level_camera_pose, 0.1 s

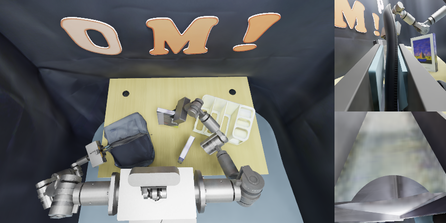R 40 1116 452, -46 88 11, -25 -1 -97, 29. L -376 1162 244, 88 -31 37, 42 14 -90, 10. Camera 1334, 0 92 39, 100 0 0
R510779363454588511475499403029 L406791311588469537542514410010

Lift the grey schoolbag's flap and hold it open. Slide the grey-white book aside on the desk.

R510781363454588511475500403022 L406791311588469537542514410004
